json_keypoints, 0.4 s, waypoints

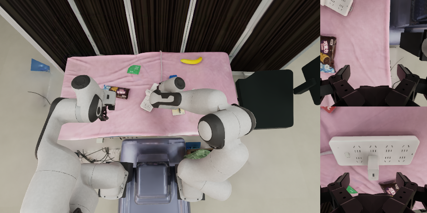R 541 2 122, 23 43 -87, -89 47 0, 85. L 334 252 315, 0 -1 -100, -100 -3 0, 85. Camera 48 -40 1188, 34 0 -94, 3 -100 1
{"right": {"points": [513.5, -50.0, 226.5, 587.4, -22.5, 122.0, 494.6, 26.3, 121.8]}, "left": {"points": [334.7, 253.9, 434.8, 281.7, 251.0, 315.0, 386.6, 253.9, 314.6]}}

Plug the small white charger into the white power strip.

{"right": {"points": [511.2, -50.4, 228.2, 584.9, -23.6, 123.2, 491.7, 24.5, 122.5]}}
